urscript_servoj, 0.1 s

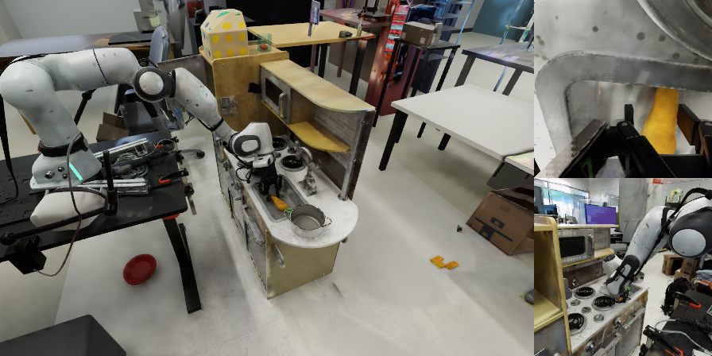R joints 8 87 -23 -61 -1 147 86, 711 -164 -37, 5 -39 -92, 98 18 -3, 48. Camera 389 -976 786, 26 73 -63, 94 -34 -1
servoj([0.1309, 1.5143, -0.4089, -1.0561, -0.0182, 2.5679, 1.5068])
rq_move(116)

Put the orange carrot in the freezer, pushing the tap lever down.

servoj([0.1127, 1.5935, -0.4220, -0.9326, -0.0141, 2.5384, 1.5435])
rq_move(127)
